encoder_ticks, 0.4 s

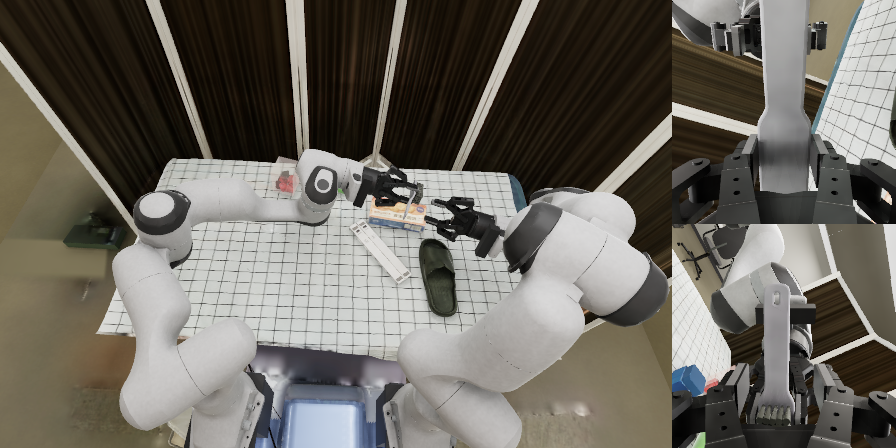R joints -46 20 11 -131 71 77 97, 464 -266 275, 23 97 9, 36 -17 92, 46. L joints 40 86 -81 -114 10 158 108, 540 -208 250, -11 -97 -22, -34 25 -91, 34. Camera -139 -12 1109, 55 1 -84, 6 -100 3
1527,2273,2170,560,2860,2930,3157,46,2503,3024,1124,752,2162,3843,3273,34

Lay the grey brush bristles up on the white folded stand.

1540,2258,2188,527,2910,2947,3149,44,2473,3024,1122,775,2103,3848,3314,0
